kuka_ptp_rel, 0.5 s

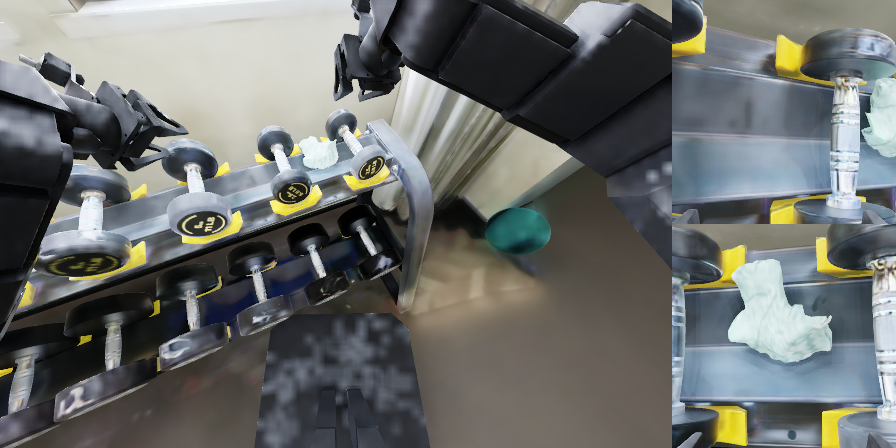R joints -79 22 72 -98 -82 -52 65, 645 -13 241, 45 37 -81, 37 -90 -20, 57. L joints 32 -53 -16 130 71 76 -70, 526 318 220, 69 -19 -70, 32 -78 53, 57. Torso joints 112. Base. Camera 215 25 438, 51 -2 -86, -2 -100 1

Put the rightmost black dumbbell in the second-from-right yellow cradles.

END
